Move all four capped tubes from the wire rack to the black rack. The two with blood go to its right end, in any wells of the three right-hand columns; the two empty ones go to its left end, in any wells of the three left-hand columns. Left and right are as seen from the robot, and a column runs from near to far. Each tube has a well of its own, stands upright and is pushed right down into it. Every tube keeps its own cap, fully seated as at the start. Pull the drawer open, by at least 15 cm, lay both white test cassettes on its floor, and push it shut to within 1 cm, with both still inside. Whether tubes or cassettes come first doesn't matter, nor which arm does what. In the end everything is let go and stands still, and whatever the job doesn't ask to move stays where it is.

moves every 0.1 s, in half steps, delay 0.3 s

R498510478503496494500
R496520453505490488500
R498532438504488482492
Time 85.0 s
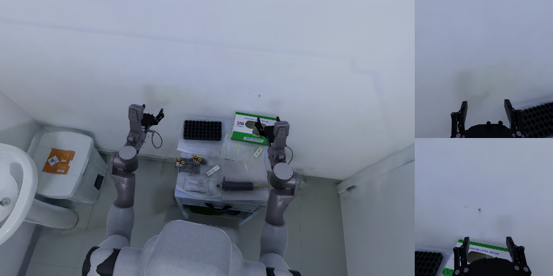C566 R564729378495523597600499505070e563759247 L448734391523528593597502476071e422759262

R498536434504488482492
R497536431504486482495
R499538432504488480500
R499536432504488480500
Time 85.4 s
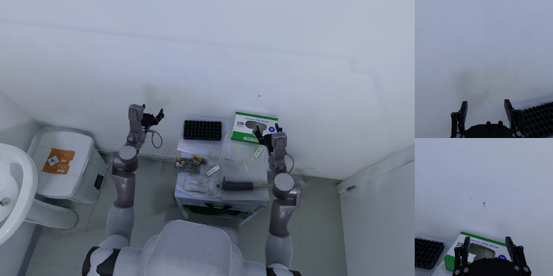C566 R562732369489519598599490513066e568759234 L448734391523528593597502476071e422759262

R495538431504486482500
R499538432504486480500
R499540432502486480500
R497538431504488482500
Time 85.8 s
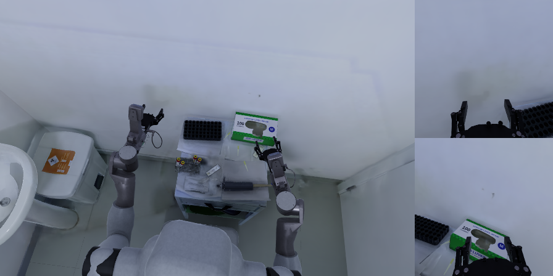C566 R561738355482516597595477522063e574755215 L448734391523528593597502476071e422759262

R497536431504488482500
R497538431502486482500
R497536431504486480500
R494538433504486480500
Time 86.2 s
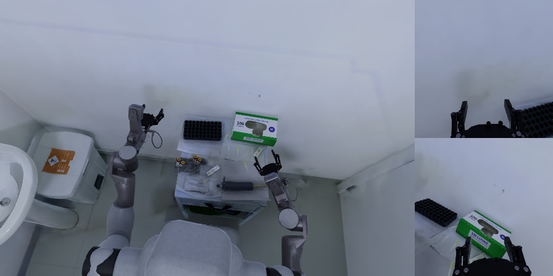C566 R560744342474514596588463529063e577747199 L448734391523528593597502476071e422759262

R494542435504488482500
R494544435506488480493
R494546437506488480493
R494548439508486483500
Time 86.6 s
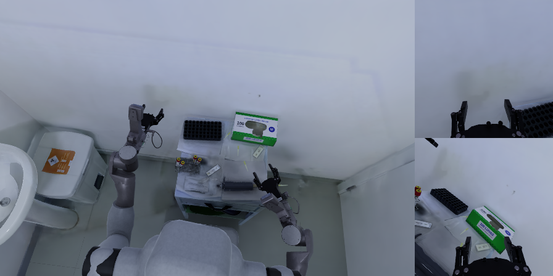C566 R558749328466513593578449536063e577738186 L448734391523528593597502476071e422759262

R492546441510486483500
R489550445510488481500
R487548447512488481500
R483550448512486481500
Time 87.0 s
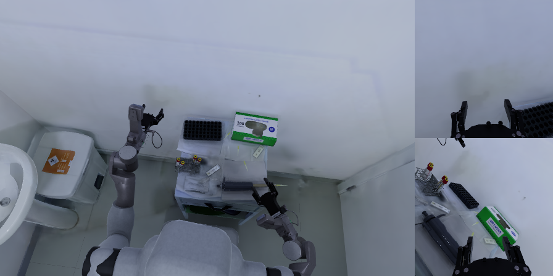C566 R555757316457512590566436540056e575731179 L448734391523528593597502476071e422759262

R480552452514486481500
R478552456516486481492
R478552462518486484492
R477552466520486484495
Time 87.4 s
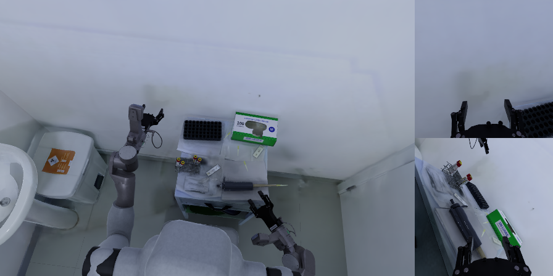C566 R551767305449510585550422539056e570730176 L448734391523528593597502476071e422759262

R479552470520486482500e486524517
R479550472522488482500e517512516
R471554465520484480500
R467556469520484482492
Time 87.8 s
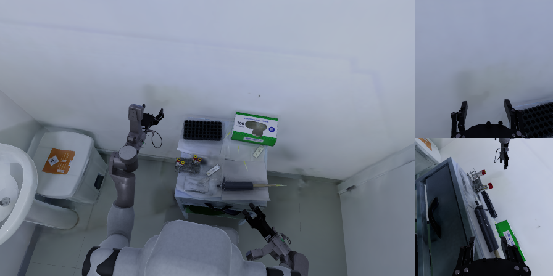C566 R545778296440506580533411532049e563736178 L448734391523528593597502476071e422759262

R466556475520484482492e562502524
R462558482516484483495e555508529
R455558486511484485500
R453552506509488489500
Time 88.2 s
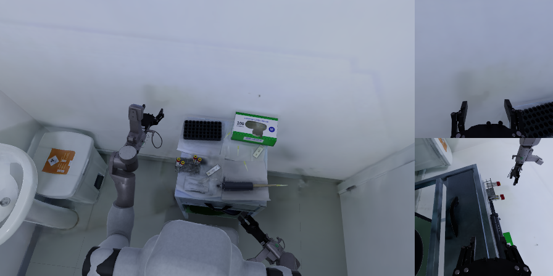C566 R540788289433503574517403519044e567738182 L448734391523528593597502476071e422759262

R454548520507492491500
R453542530507496495500
R451540533504496496500
R448528539
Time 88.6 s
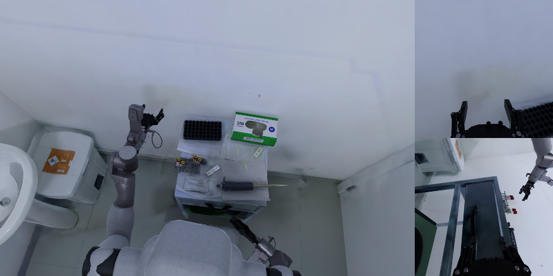C566 R531800288426505567504401512041e573742188 L448734391523528593597502476071e422759262

R447516545502498498500
R456506538e487520527
R469500529e494514520
R485500515502500500460
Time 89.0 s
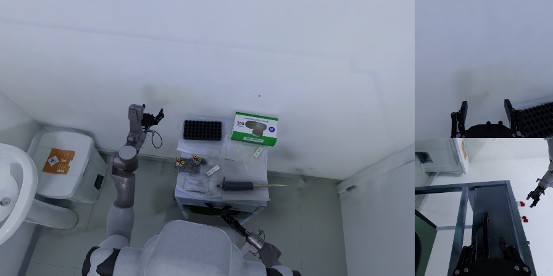C566 R521808294424506565501401510041e569748195 L448734391523528593597502476071e422759262

R495500506502502500460
R500500502500500500474
R500496502500500502491
R500496500500500502490
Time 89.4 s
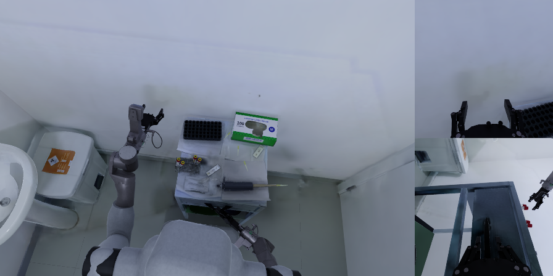C566 R515808299424506565500400509019e567751198 L448734391523528593597502476071e422759262

R500496500500500502490
R498496478
R494498455
R492498437
R492498433
R491498429
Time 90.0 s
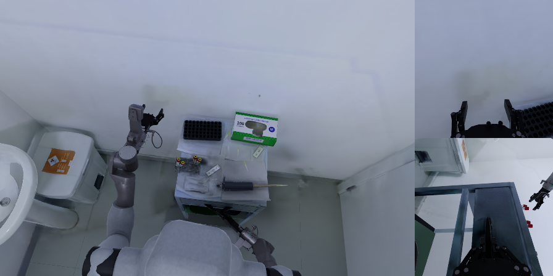C566 R515809297424506565500400509011e567750197 L448734391523528593597502476071e422759262

R491498429
R491498429
R491498431e517470471
R491498429e521470474
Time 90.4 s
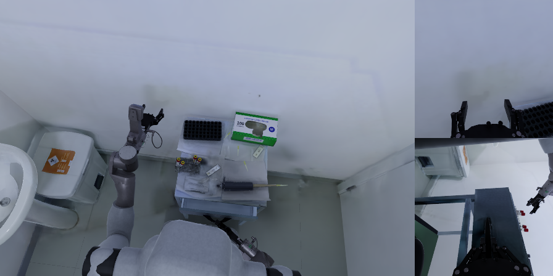C566 R514808284425505565501400509011e568745190 L448734391523528593597502476071e422759262

R491498427
R491498429
R491498431
R493498443
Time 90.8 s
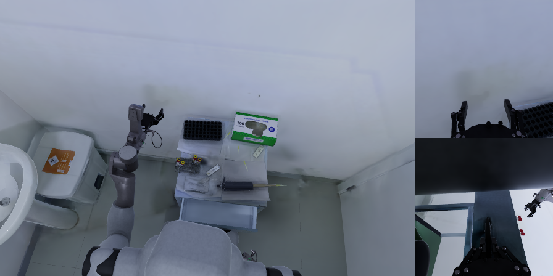C566 R512809271425506566500400509011e570739184 L448734391523528593597502476071e422759262

R494498455
R496496476500500500518e514490497
R497496490500500500518e516494502
R496498496500498500514
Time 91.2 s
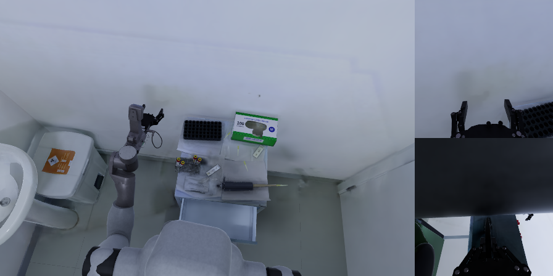C566 R511809259425506565500400509011e570735180 L448734391523528593597502476071e422759262

hold
hold
hold
hold
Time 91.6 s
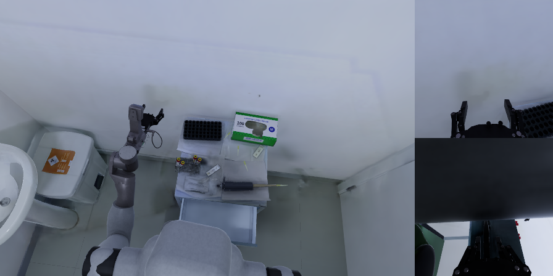C566 R511808257425505565501400509028e572734180 L448734391523528593597502476071e422759262

R519498488
R539494474
R543478472
R536462477
R521428490e546436480
R510406497e552420479
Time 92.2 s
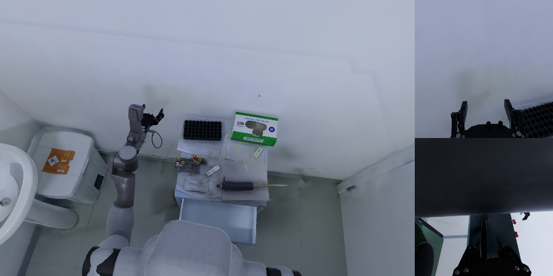C566 R515806254424505565501400508028e575731179 L448734391523528593597502476071e422759262

R503398506
R505404515
R504424518
R504444516
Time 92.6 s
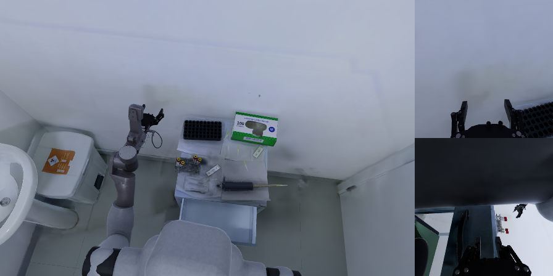C566 R519791254425505566501400509028e583719175 L448734391523528593597502476071e422759262

R503472508
R502492500e512492505
R500500498e510498505
hold
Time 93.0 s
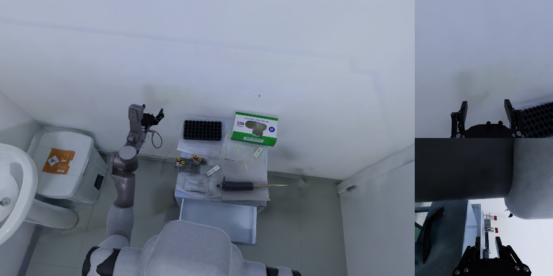C566 R520777258425505565501400509028e587709173 L448734391523528593597502476071e422759262

hold
hold
hold
R502494524
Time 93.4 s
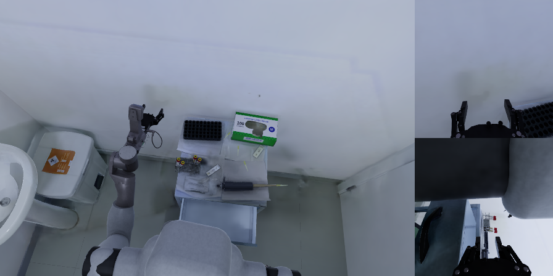C566 R520776258424505565501400509028e589708174 L448734391523528593597502476071e422759262

R502486546496500498500
R504478565496500496500
R504476567496500496500
R503476569498498496500
R503476569498498496500
R503474569499500494500
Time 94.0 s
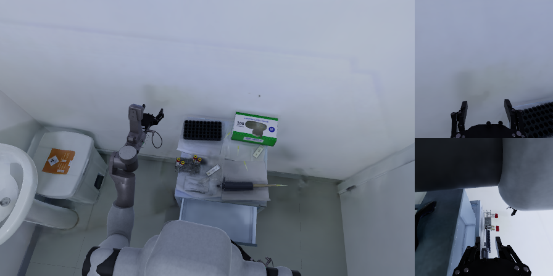C566 R521774267425510565499401513028e590709175 L448734391523528593597502476071e422759262

R501474568499500494500
R501474568498500496500e519528528
R503474571496500496500e523530534
R501478568495498491500
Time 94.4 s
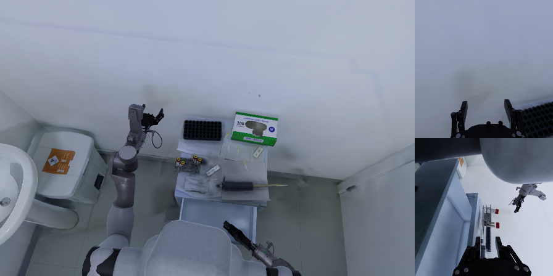C566 R521771280425515565495402517028e591713178 L448734391523528593597502476071e422759262

R499476570493498489500
R497478570489498487500
R495478570487498487500
R493480570484498482500
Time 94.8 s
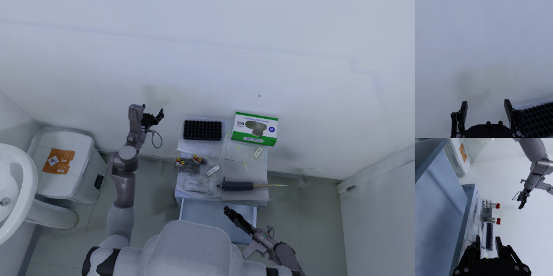C566 R522768294426523564491403524028e595719184 L448734391523528593597502476071e422759262

R491480569482498480500
R490478567480498478500
R490482565478498478500
R490480563480498478500
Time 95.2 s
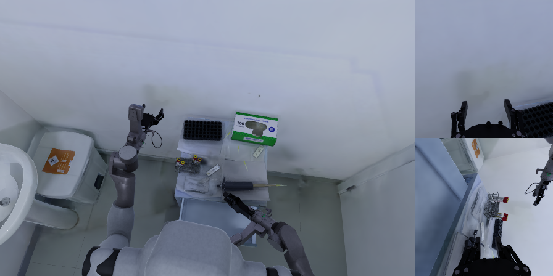C566 R521766307430541558479410538028e600727197 L448734391523528593597502476071e422759262

R492484562480498476500
R488484559478498478500
R486484559478500480500
R487484557478500480500
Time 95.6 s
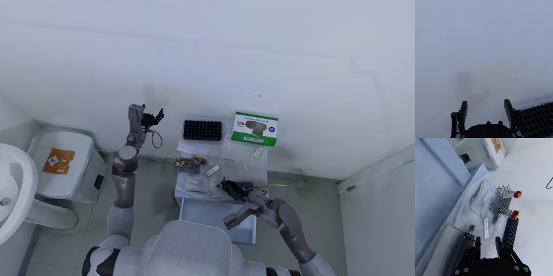C566 R520766318439563547465425555028e603736219 L448734391523528593597502476071e422759262

R487486555478498480500e490472646
R487488555476498478500e520414653
R499492556476500474500
R501494556477500472500
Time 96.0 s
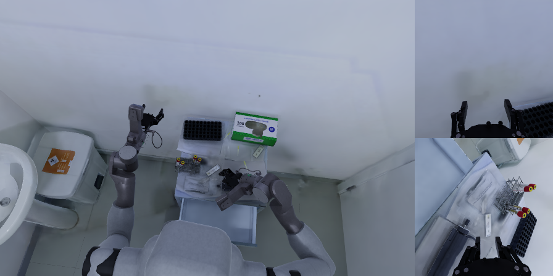C566 R518766327450581532454444569028e599740246 L448734391523528593597502476071e422759262

R497498554476500474500e482372623
R495510548478500474500
R494520542477500472500
R488530519480500480500e448432565
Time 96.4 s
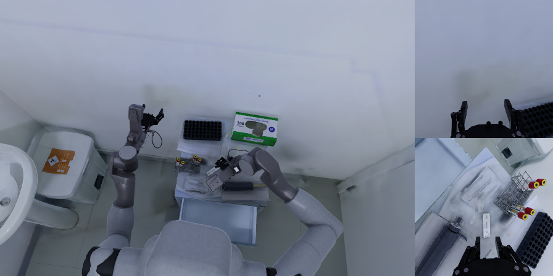C566 R515767334464592512446468578028e599721274 L448734391523528593597502476071e422759262

R495526514491500485500
R496526504493500489500
R494522499493500493500
R496514502494500495500e484470517
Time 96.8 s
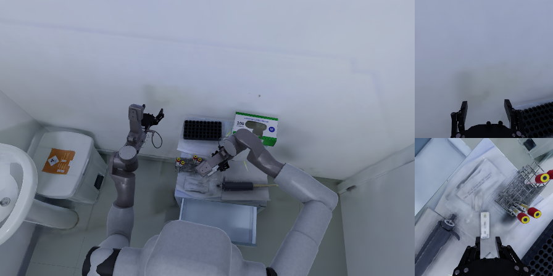C566 R513772339478598497442489581028e591704290 L448734391523528593597502476071e422759262

R496512500e487464515
R502508504499500494500
R500512502497500494500
R496512502
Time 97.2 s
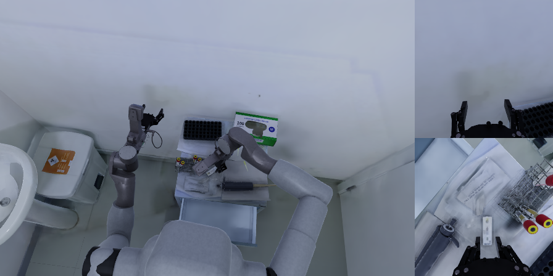C566 R512776339482598492442496581028e586702294 L448734391523528593597502476071e422759262

R496512500496502498500e485472513
R498508500e489470511
R505500509
R502498504
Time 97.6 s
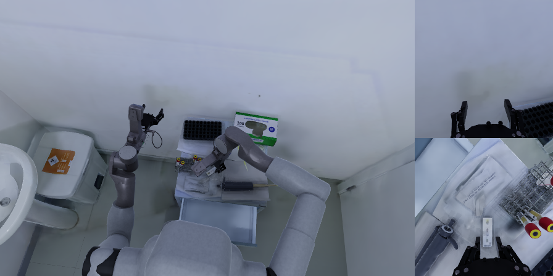C566 R511779338485598490442499581028e584700295 L448734391523528593597502476071e422759262

hold
hold
R498504502502498500506
R498510502500498500506
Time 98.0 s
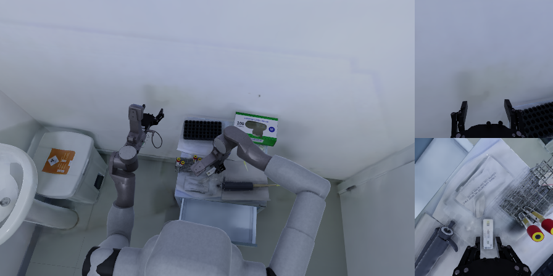C566 R511779338486598489442500581028e583697296 L448734391523528593597502476071e422759262

R498512500
R498514498e489474507
R496514498500498500500e489466509
R506508505
R502508504
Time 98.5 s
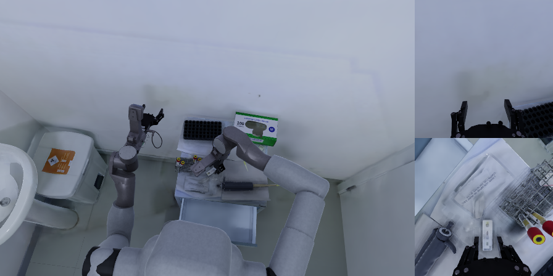C566 R510781338485598489441500581033e582696297 L448734391523528593597502476071e422759262

R500512502
R498514500e489484505
R500514500e489480507
R506510505
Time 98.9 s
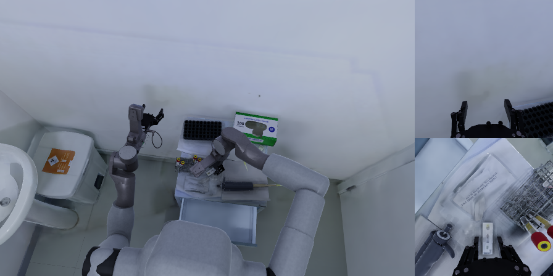C566 R510783338486598489441500580033e580693298 L448734391523528593597502476071e422759262

R500500500
R500500500
hold
hold
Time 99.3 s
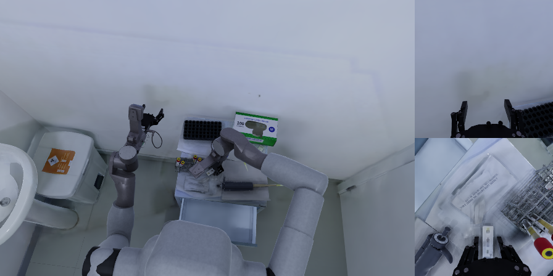C566 R510785338485598489440500580033e579691299 L448734391523528593597502476071e422759262

R500502500500500500476
R500502500500500500476
R500502500500500500486
R500500500500500500492
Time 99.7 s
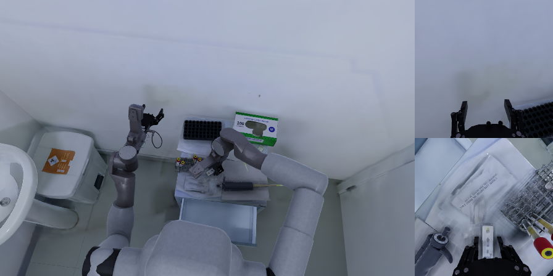C566 R510785338485598489441500580029e579691299 L448734391523528593597502476071e422759262

R500500500500500500492
R500500500500500500492
R502488500
R502476500
R502460502
R502450504
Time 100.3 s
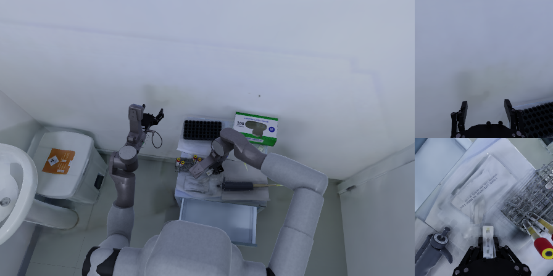C566 R510785338486598489440500580018e579690299 L448734391523528593597502476071e422759262

R501466506e500466498
R500486504e498476500
R502496502
hold
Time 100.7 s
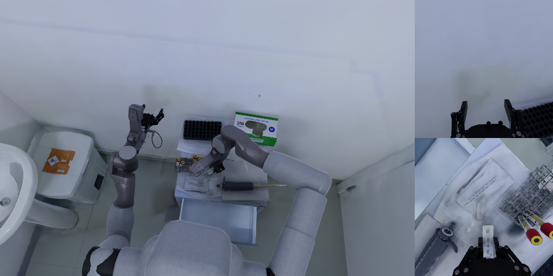C566 R510778338485598489441501580018e580687298 L448734391523528593597502476071e422759262

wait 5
R502470500 L505504492498508504494
R506442503 L512506483497516510494
R505426509 L510508477495520514500
R505424507 L514510475493524513500
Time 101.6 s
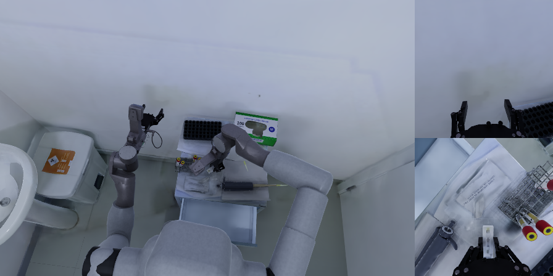C566 R510776338486598489440501580018e580684298 L448734391524528593597502475070e421759262

R504442504e499446490 L510508481495518512500
R500460484502514502490e507444485 L510508479497520514491
R502468462502524498490 L519510472494528516491
R497480443500528498490 L515510471492530517494
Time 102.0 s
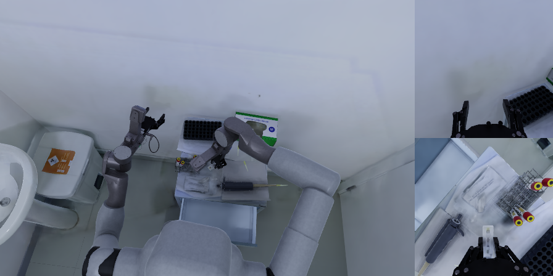C566 R511763338485598488441501580018e582677296 L451736386535534587592508461065e410756262

R492492437500530500490 L515508473492530519500
R490500433500530500490 L510508475494530520500e428444515
R488502433500530500490 L512510475494530518500e434442516
R488508433500528502490 L510512475494530520491
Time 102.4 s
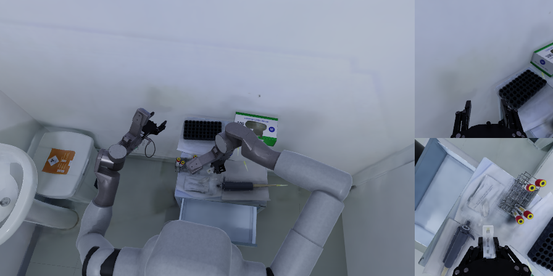C566 R510758330484598492457500590018e585670293 L455738380547543577580515442057e398749263

R489514431500526502490 L512510475494530520491
R491520431498524502490 L512508477492530517494
R489522431498522502490 L512508477492530517500
R490530433498520502490e512546501 L510508479494530518500
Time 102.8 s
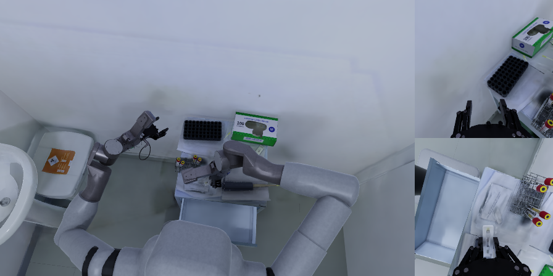C566 R508759317482598497479500598018e591673290 L458741374557553563562521425051e386738266

R488534433498516502490e508554501 L510508479494530520500
R494538439498514500490 L510508477494528520491
R490542439498512502490 L512506477494528518491
R493550445498512500490e491528507 L514508477494530518494
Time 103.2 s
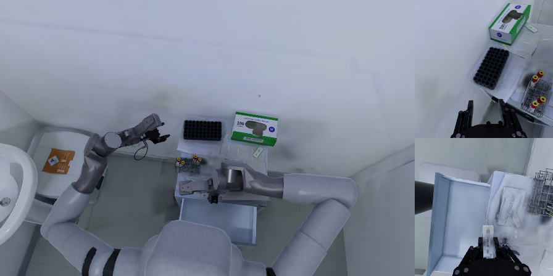C566 R506764304482598500496499600018e594681289 L461743368563563545541523411048e380728272

R495554449498510500490e489534507 L514508479494530518500
R494560457498506500490 L514506477494530518500
R494564461496504500490 L516506475494530516500e502454538
R495568467496504500490 L516508475494530516491e502450538
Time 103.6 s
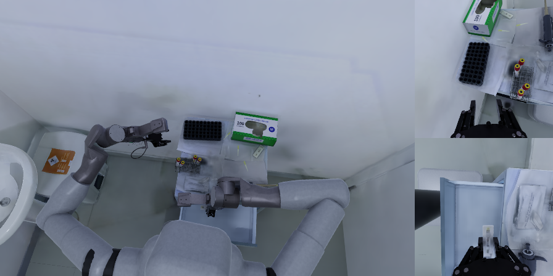C566 R504773293481598502506499600018e594690290 L464745362562574527517522404039e379721279

R496568478e477512514 L508512477494530520491
R497570486e472500519 L514514475494530520494
R502570498 L519514474492530517500
R502572498 L514518475493528515500
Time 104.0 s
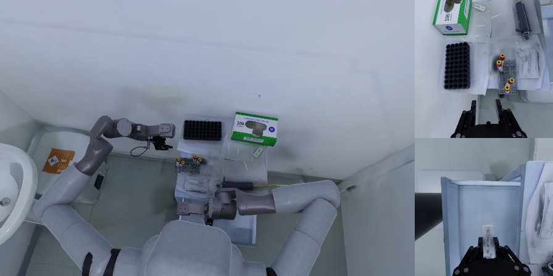C566 R503786287481598502510500600018e591698291 L467748356557582510492517402034e381713286

R501572492 L510520481496526518500
R499566492e473518511 L510520481496522516500
R499560494e473516511 L508516483497520512500
R502550500 L505516488497516508500
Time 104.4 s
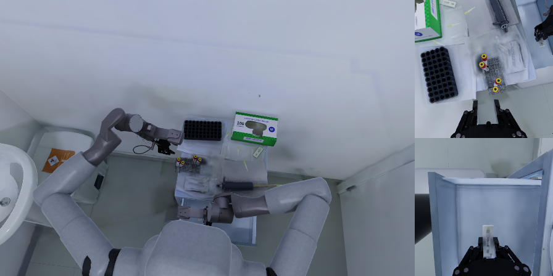C566 R502799286481598502510499600018e586701294 L471752350547588494470510405030e384704294

R502544498 L505514492497512508500
R500534498 L505512492497508506500e513472513
R500530498 L503510492497508506500
R500516500500502500514 L500510496499508506500
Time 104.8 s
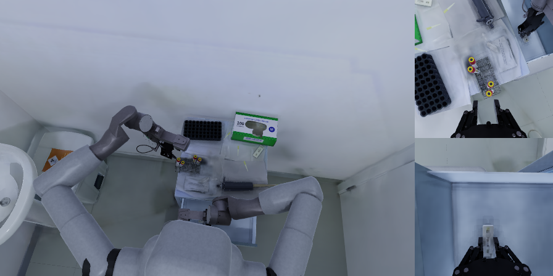C566 R502810285481598502510500600018e582705295 L473755346539591486457505410030e387696298

R502506498500502500513 L505510494500508504500
R500502500500500500510 L503512494498508504500e511470509
L503512494498506504500e513464511
R500492500 L496506502501502506500
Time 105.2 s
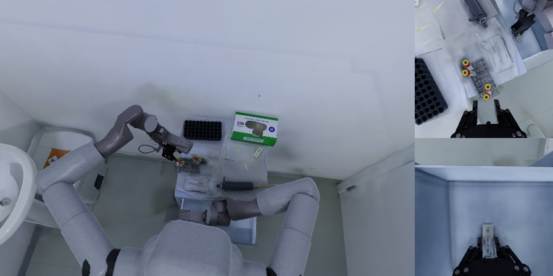C566 R502815285482598502510500599025e581707295 L473757345535592482451502413030e389693301

R500484502
R500482502
R500482504 Le504470502
R500484502 Le506462503
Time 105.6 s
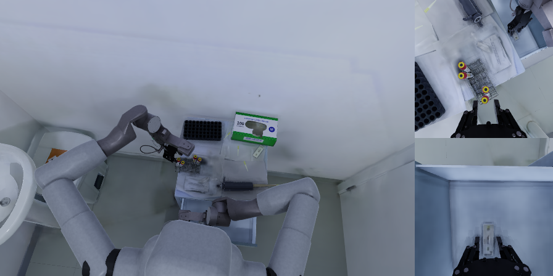C566 R502814284482598501510500600031e581707295 L474759344532593480448500414030e391688302

R500484504 L496498504
R500484502
R500490502
R500496502 Le504478500
